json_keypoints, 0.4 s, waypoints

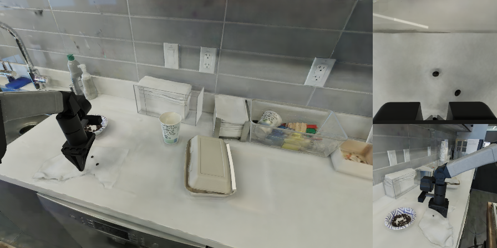R 351 100 27, 2 0 -100, 26 -97 1, 5. Camera 53 -374 564, 75 24 -62, 32 -95 2
{"arm": {"points": [348.1, 99.7, 147.3, 347.5, 112.1, 27.3, 354.1, 87.5, 27.4]}}

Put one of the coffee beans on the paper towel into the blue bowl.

{"arm": {"points": [348.7, 99.9, 185.2, 352.0, 110.7, 65.3, 357.2, 91.4, 65.4]}}
